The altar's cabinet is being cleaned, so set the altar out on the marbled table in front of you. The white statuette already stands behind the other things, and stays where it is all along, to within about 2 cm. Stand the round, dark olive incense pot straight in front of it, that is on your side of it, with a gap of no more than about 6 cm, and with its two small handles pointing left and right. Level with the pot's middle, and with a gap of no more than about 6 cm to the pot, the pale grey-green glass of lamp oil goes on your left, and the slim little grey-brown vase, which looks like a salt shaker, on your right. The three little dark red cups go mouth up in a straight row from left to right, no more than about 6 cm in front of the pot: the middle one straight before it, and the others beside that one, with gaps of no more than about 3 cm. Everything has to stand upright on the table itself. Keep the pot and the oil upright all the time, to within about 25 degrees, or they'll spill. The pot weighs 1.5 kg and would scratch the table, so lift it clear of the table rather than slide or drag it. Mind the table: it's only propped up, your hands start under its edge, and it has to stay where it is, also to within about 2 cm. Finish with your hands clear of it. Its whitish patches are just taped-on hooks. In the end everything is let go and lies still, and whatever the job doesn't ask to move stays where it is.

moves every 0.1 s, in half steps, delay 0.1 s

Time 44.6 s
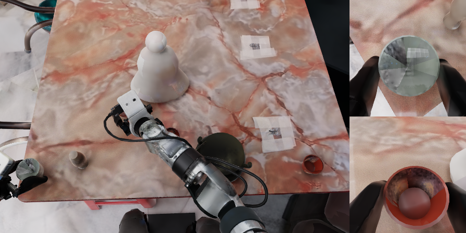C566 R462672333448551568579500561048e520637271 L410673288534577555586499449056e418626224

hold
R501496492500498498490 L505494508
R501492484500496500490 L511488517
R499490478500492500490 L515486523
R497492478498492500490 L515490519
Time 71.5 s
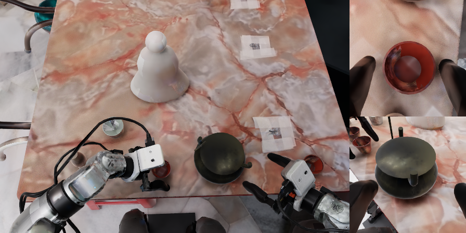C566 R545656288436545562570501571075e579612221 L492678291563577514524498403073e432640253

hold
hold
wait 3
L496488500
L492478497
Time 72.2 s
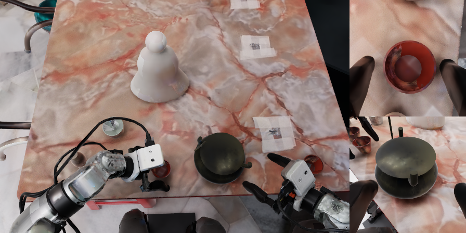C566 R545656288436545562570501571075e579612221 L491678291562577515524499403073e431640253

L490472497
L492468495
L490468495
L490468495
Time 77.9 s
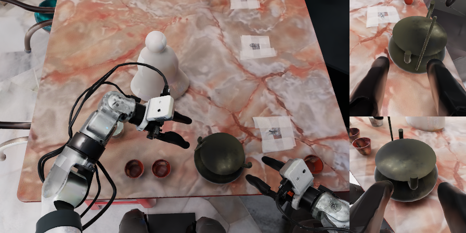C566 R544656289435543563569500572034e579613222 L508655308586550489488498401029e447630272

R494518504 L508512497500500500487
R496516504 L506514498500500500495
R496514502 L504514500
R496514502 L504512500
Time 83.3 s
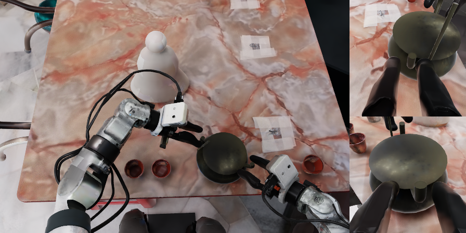C566 R540662292435544562570501572031e579619225 L515663308585551490489498401017e453633272

L492494495501506508500
L492492495502506506500
R502498500 L490490497502506506500
L492488501504504504500
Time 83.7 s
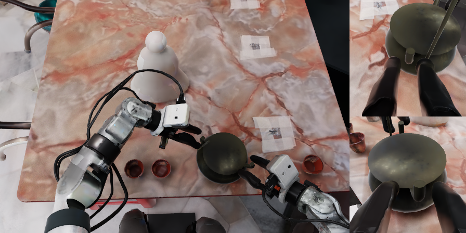C566 R540662292436544562570501572031e579619225 L514664307582556487486497401017e453632273

R502498500 L492488499503504510500
R504498502 L492486497505506514500
R504500502 L492486495505508518500
R504500500 L492488495505508516500
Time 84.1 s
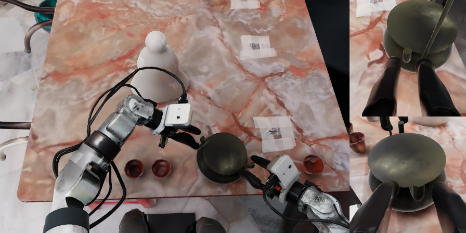C566 R541662292436545562570500572031e579619225 L513662307577562486483498401017e453629274

L492490495505508518500
R502498500 L490488495505508518500
L492490499503504512500
L494492500
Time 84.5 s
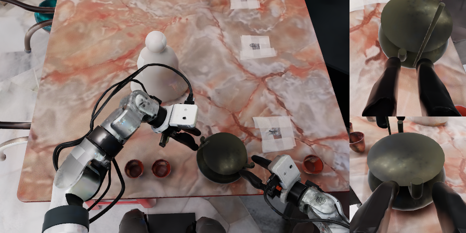C566 R541662292436544562570500572031e579619225 L513662306570570484479498402017e454627275

L496492502
L496490504
L496490504
L496490504
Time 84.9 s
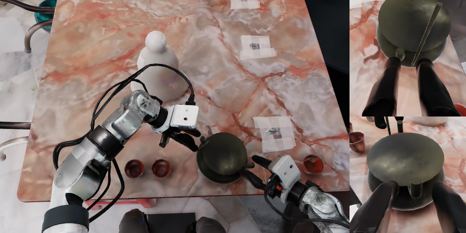C566 R541662292436544562570501572031e579619225 L512662306569571484479498402017e454626275

L498492504
L500492502
L500494502
hold
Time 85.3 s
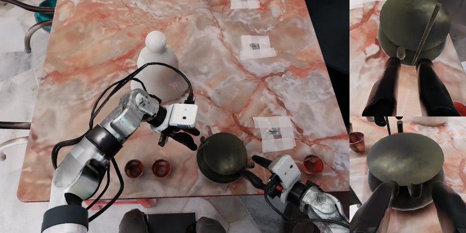C566 R541662292436544562570501572031e579619225 L512661306569571484479498402017e454626275

hold
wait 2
R502500500500500500469 L502506500500500500529
R502500500500500500469 L504510500500500500529
R502500500500500500483 L506514498500500500517
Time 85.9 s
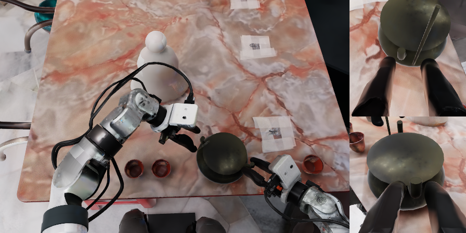C566 R541662292435544562569501572011e579619225 L512661306569570484479499402042e454626275

R502500500500502500490 L504516498
R502500500500502500490 L504518496
R500500500500500500490 L504518496
L506518496
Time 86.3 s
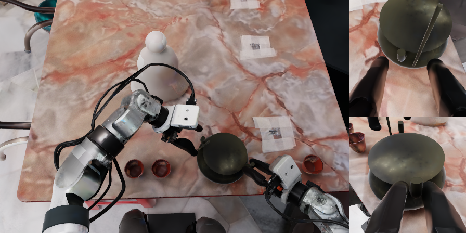C566 R542662292435544562570501572011e579619224 L513662306570570484479499402043e454627275

L506518496
R500500502 L504518496
L502516498
R500500500 L504514496
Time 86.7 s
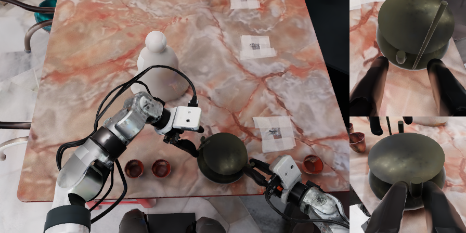C566 R542662292435544562569501572011e579619225 L514663305570570484479499402043e455627275

L504516496
R500498500 L506516496
L506516496
L506516496
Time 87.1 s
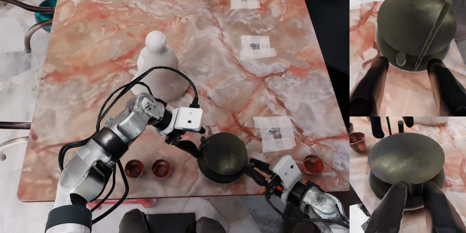C566 R542662292435544562569501572011e579619225 L515665305570570484479499402043e456628275

L504514496
L502514496
L500512496
L500510496
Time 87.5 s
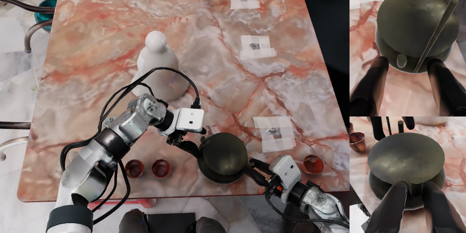C566 R542662292435544562570501572011e579619225 L516665305570570484479499402043e457628275

L500510496
L500510496
L500506498
hold
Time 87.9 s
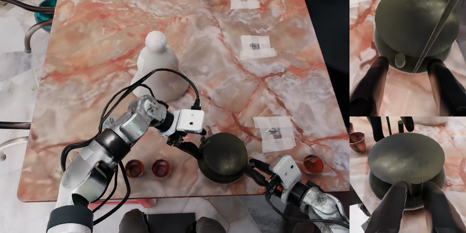C566 R542662292435544562570501572011e579619225 L516666305569570484479498402043e457629275

hold
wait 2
L500500500500500500467
L500500500500500500467
L500500500500500500480
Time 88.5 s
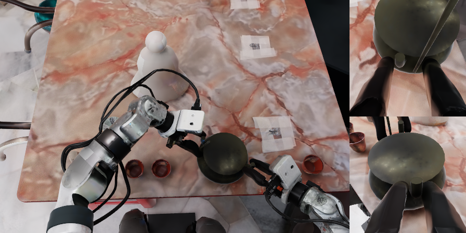C566 R542662292435544562570501572011e579619225 L516666305569570484479498402028e457629275

L500500498500500500484
L500500498500500500484
L500500498500502500484
hold
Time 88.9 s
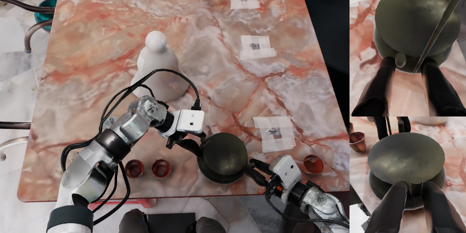C566 R542662292435544562570501572011e579619225 L516666305569570484479499402028e457629275

hold
hold
hold
R499490508 L499490508
R499480514 L499480514
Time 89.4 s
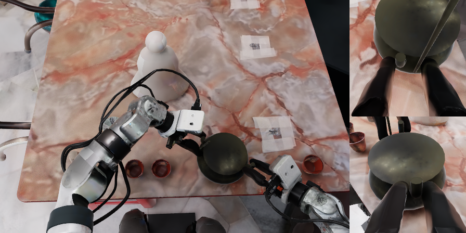C566 R542662292435545562569502572011e579618225 L516666305569570484479499402028e457628275

R499476516 L497476516
R497466516 L497466514
R497456514506502502490 L497456514
R497456512508502503490 L497454512
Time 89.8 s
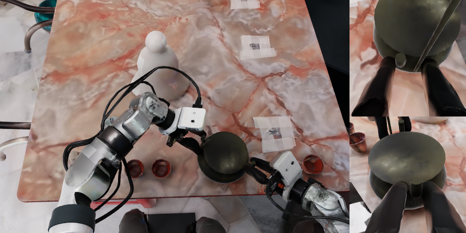C566 R542659292436548560569503572011e580616226 L516664305568571482477497403028e458627276

R497466512510502503490 L497464512
R497476514510500503490 L497474512
R499480512508500503490 L497478512
R499482512508500503490 L497478512
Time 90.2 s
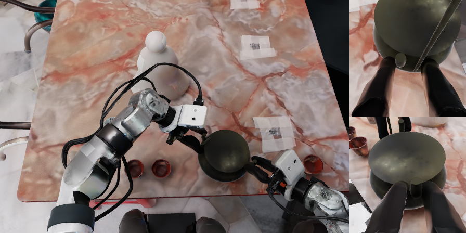C566 R542657292436548560569503572011e580614226 L516662306568571482477497403028e458626276

R499482512508500503490 L497480512
R499482512508502503490 L497480512
R499486510508502503490 L497484510
R500490506 L498488506
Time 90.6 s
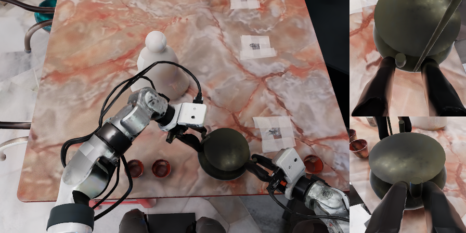C566 R541656293435546561569502572011e580614226 L516661306568571483478498403028e458625276

R500496504 L500494504
L500496502
hold
hold
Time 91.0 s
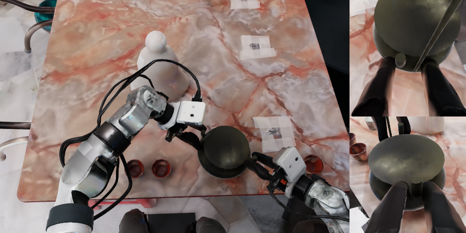C566 R541655294435544562570501572011e580614226 L516660307569571484478499402028e457625276

hold
R492502505498496500490 L490498503500494500490
R481500513498490500490 L478496505500490500490
R477502517498488498490 L470498504500488500490
R483506509496490498490 L480502501498490500490
